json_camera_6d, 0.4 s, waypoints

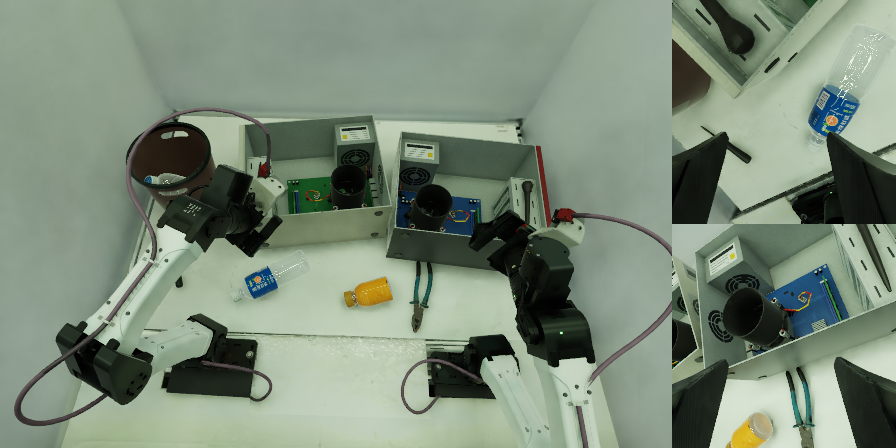R 323 27 795, 16 -61 78, 84 50 22, 88. L -202 13 881, 16 -3 99, 75 65 -10, 80. Camera 990, 0 -48 -88
{"right": {"position": [0.323, 0.027, 0.795], "rotation": [0.523, -0.615, -0.591, 0.837, 0.500, 0.220], "gripper": 0.088}, "left": {"position": [-0.202, 0.013, 0.881], "rotation": [0.639, -0.759, -0.126, 0.753, 0.650, -0.099], "gripper": 0.080}}

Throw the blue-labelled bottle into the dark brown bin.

{"right": {"position": [0.323, 0.027, 0.795], "rotation": [0.523, -0.614, -0.591, 0.837, 0.500, 0.221], "gripper": 0.088}, "left": {"position": [-0.179, 0.067, 0.901], "rotation": [0.780, -0.626, -0.009, 0.612, 0.765, -0.200], "gripper": 0.081}}
